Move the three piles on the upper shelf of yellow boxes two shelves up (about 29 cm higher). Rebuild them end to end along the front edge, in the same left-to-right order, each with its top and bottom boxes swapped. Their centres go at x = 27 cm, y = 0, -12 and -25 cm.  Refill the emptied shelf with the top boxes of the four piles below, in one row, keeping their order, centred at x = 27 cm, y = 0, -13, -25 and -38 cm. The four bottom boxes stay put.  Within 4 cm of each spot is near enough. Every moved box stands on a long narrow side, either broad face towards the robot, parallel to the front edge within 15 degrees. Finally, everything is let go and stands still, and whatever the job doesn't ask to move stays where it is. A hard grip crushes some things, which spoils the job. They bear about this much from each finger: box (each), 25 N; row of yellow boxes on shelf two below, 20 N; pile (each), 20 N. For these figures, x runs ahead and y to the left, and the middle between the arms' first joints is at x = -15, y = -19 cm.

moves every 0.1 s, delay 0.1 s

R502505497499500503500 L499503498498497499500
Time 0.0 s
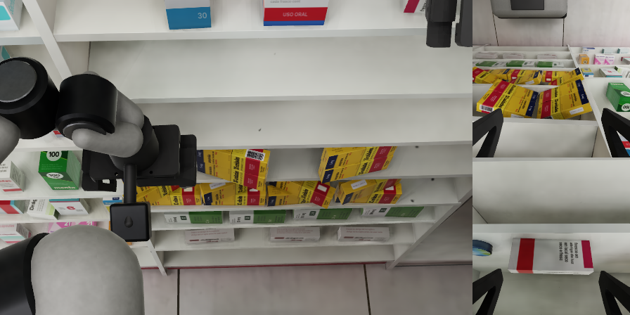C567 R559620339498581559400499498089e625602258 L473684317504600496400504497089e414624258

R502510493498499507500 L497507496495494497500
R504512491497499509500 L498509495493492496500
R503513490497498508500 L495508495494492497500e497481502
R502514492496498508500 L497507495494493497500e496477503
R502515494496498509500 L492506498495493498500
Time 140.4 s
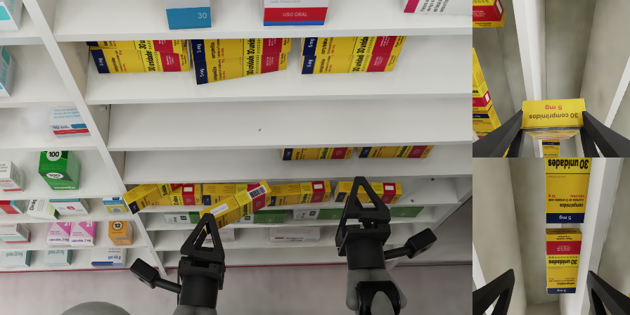C567 R550729334497509600500600491067e587670227 L490732322511505599500400505047e461670212

hold
L500502498
L499502499
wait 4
L502500506501499500500
L503500511502498501500
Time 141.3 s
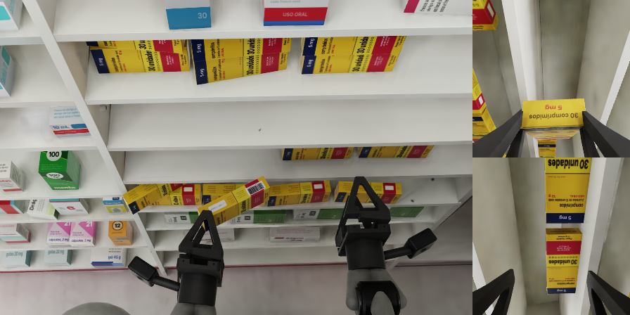C567 R550729334497509600500600491067e587670227 L489730322510504599500400504047e461670212

L505499516503498501500
L507496519504498500500e502507518
L506497519504498500500e500506520
L505496519504499500500
L502497517504498500500
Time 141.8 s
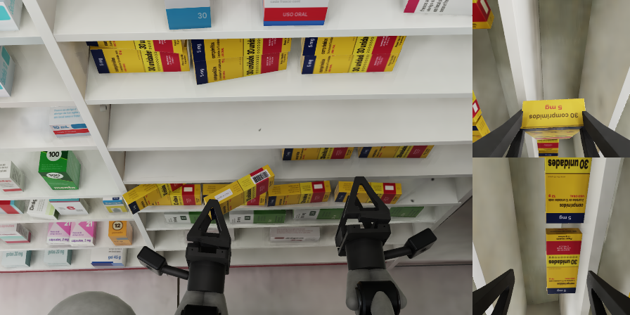C567 R550729334497509600500600491067e587670227 L491732328508502600501400502047e462672218

L504496517504498500500
L505497517504499500500
L506496518504499500500
L507496519504499500500
L508496517504499500500
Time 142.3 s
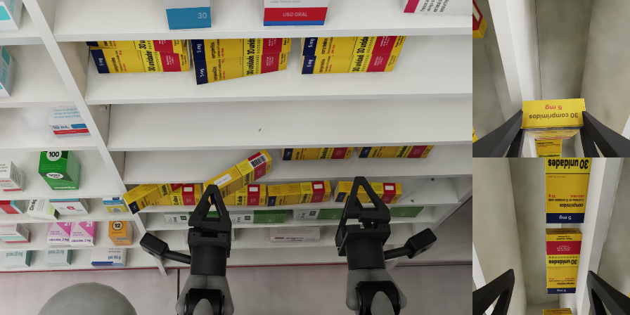C567 R550729334497509600500600491067e587670227 L491733335504499600502400499047e465674224

L506498513503500500500
L505501510
L504505507
L504505505
L504501504
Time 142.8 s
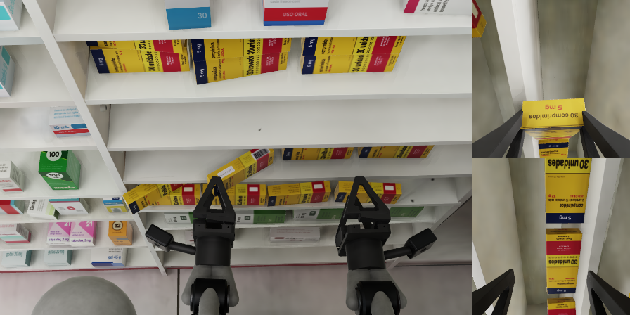C567 R550729334497509600500600491067e587670227 L492735339503497600502400497047e468676228

L502501502
L502500501500500500522
L502500501500500500522
L502500501500500500514
L502499502
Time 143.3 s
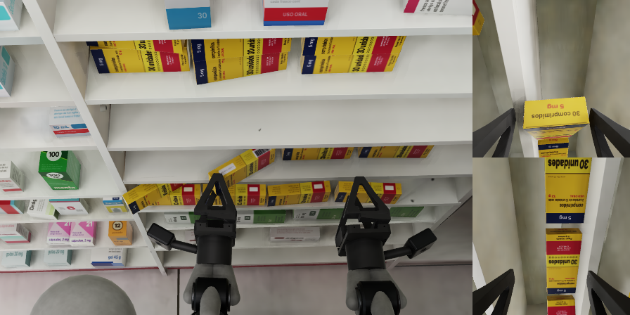C567 R550729334497509600500600491067e587670227 L493735340503497600502400497067e469676229

L502498502
L501499501
L500500494
L500500488
L499500483
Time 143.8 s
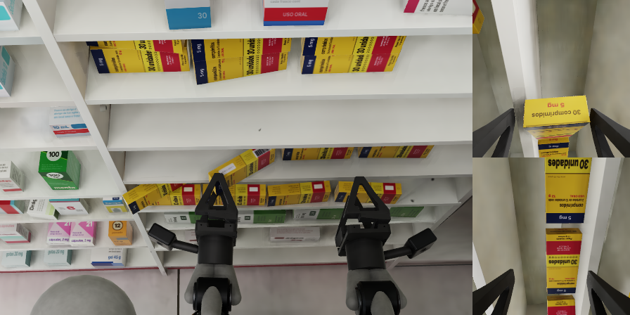C567 R550729334497509600500600491067e587670227 L493735339503497600501400497067e469676229

L499500483
L503497488500502501500
L508495492498504501500
L511493496497505500500
L511493497496505500500
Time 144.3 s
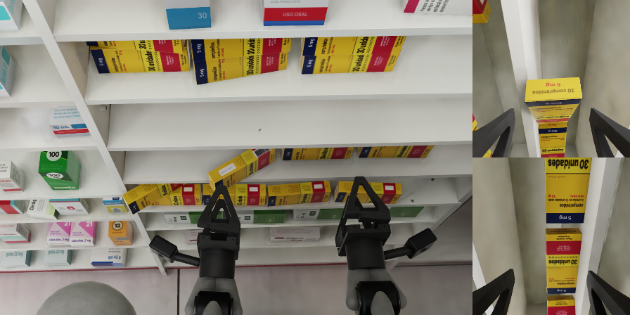C567 R550729334497509600500600491067e587670227 L495735334506499600501400499067e467675224

L506492499495505501500
L502488501494506501500
L498486503494506500500e473492502
L498487503494507500500e473492504
L498492502497505500500
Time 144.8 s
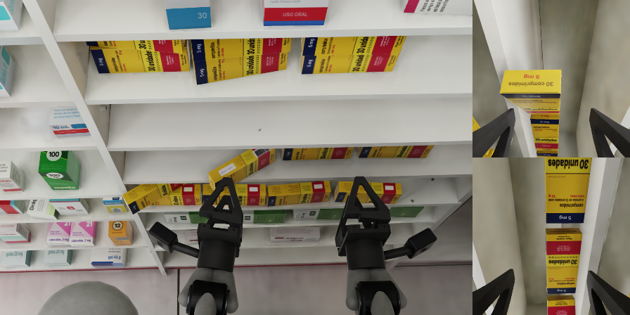C567 R550729334497509600500600491067e587670227 L497729335515508599502400508067e460673223

L495496507
L494500509
L492501511
L492501511
L494502510
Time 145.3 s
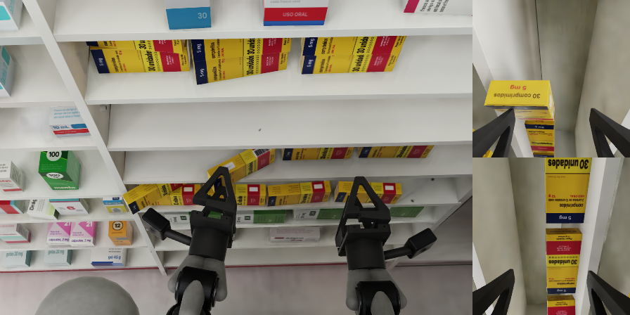C567 R550729334497509600500600491067e587670227 L495727338518509598502400509067e456672226

L494502509
L495500509
L496500509
L497501508
L498501508
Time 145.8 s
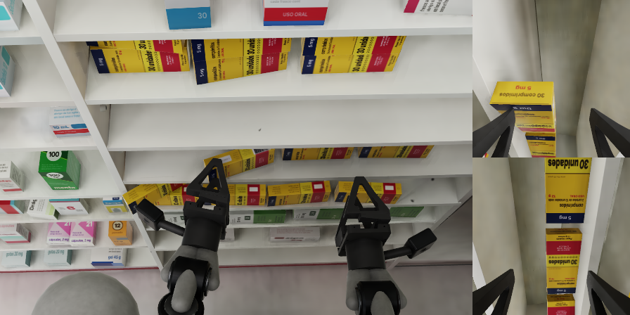C567 R550729334497509600500600491067e587670227 L493728342518509598503400509067e455672229

L498500507
L498500507
L497500506
L498500505
L498500504
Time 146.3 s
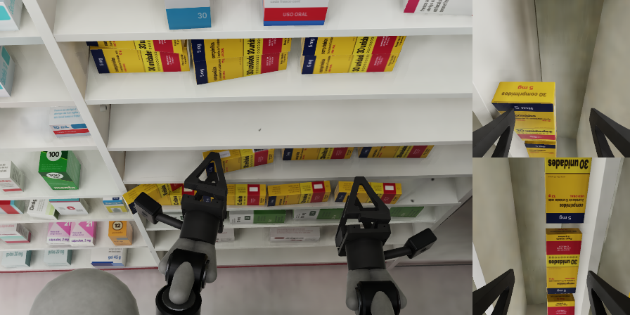C567 R550729334497509600500600491067e587670227 L492728345518509598503400509067e456673231

L499501505
L498501506
L498500506
L499499506
L499500505
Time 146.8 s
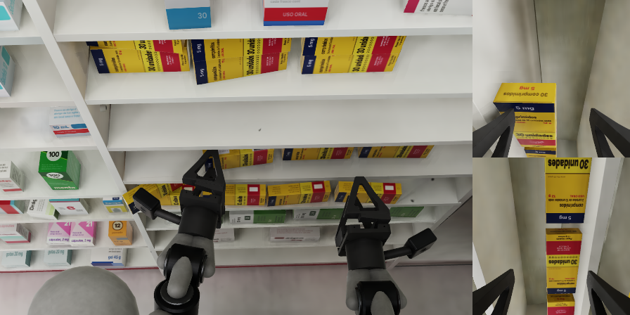C567 R550729334497509600500600491067e587670227 L491729347518509598503400509067e456673232

L499500505
L498501506
L499500505
L499499503
hold
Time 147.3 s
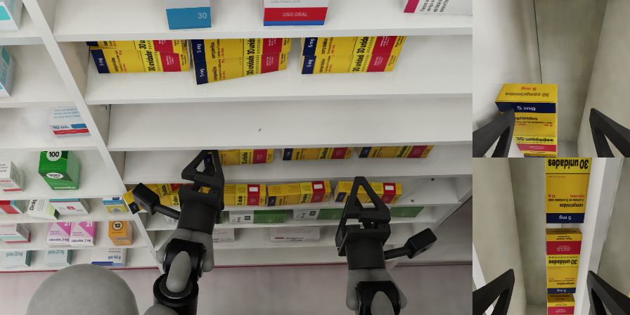C567 R550729334497509600500600491067e587670227 L491729349518509598503400509067e456673234

hold
hold
L500500495
L499500489
L499501484
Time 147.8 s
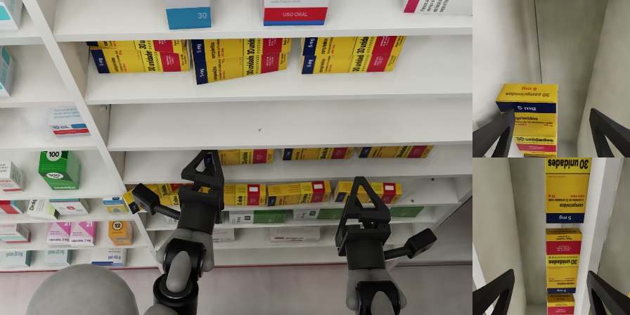C567 R550729334497509600500600491067e587670227 L491729348518509598502400509067e456673233

L499502482
L498502482
L498500483
L498500487
L495503488500498501500
